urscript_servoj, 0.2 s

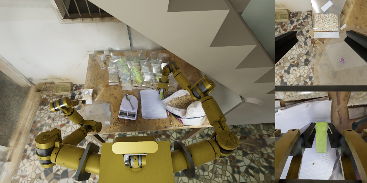R joints -13 78 29 -30 56 91 41, 572 -248 49, 6 -5 -100, -20 -98 3, 24. L joints 38 100 -103 -122 31 135 22, 467 480 136, 53 -2 -85, -4 -100 0, 90. Camera -98 -10 1268, 49 -1 -87, -3 -100 -1
servoj([-0.2250, 1.3565, 0.5101, -0.5282, 0.9793, 1.5893, 0.7167]) # right
rq_move(187) # right
servoj([0.6677, 1.7477, -1.7932, -2.1283, 0.5479, 2.3567, 0.3814]) # left
rq_move(4) # left

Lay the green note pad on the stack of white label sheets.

servoj([-0.2314, 1.4134, 0.5012, -0.5609, 0.9789, 1.6101, 0.7676]) # right
rq_move(255) # right
rq_move(0) # left
